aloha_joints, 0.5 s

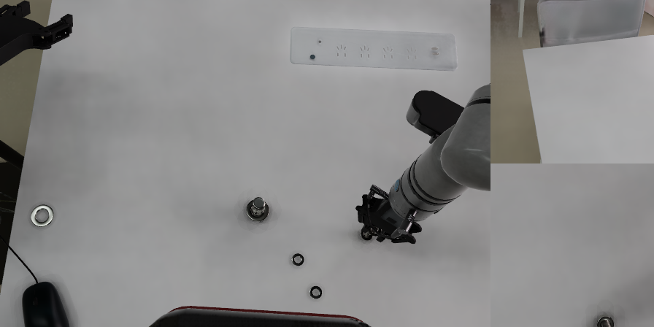R joints 48 82 -146 -92 -104 -71 269, 246 -179 71, -11 6 -99, -51 -86 0, 18. L joints -21 -116 52 74 134 59 -129, 524 317 163, 78 -23 -58, -29 -96 0, 62. Camera 125 8 801, 28 1 -96, 4 -100 0
[-0.367, -2.023, 0.916, 1.289, 2.336, 1.035, -2.256, 1.00, 0.846, 1.426, -2.541, -1.605, -1.823, -1.234, 4.697, 0.29]

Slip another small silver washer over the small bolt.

[-0.367, -2.023, 0.916, 1.289, 2.336, 1.035, -2.256, 1.00, 0.833, 1.454, -2.560, -1.567, -1.846, -1.210, 4.681, 0.22]
